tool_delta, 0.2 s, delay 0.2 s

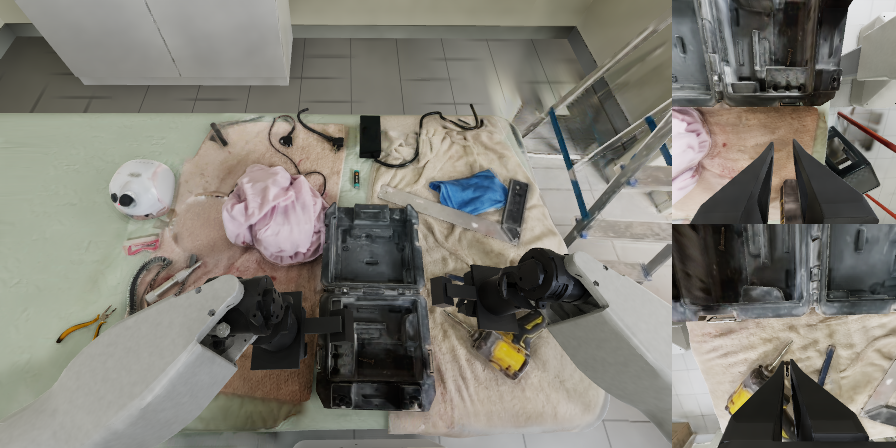R 236 600 137, -20 98 3, 6 -2 100, 7. L -62 556 76, 17 99 -3, 1 -4 -100, 23. Camera 678, 1 89 46, 100 -1 0

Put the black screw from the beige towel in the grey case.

R544465504504500488494 L455495479501498488504
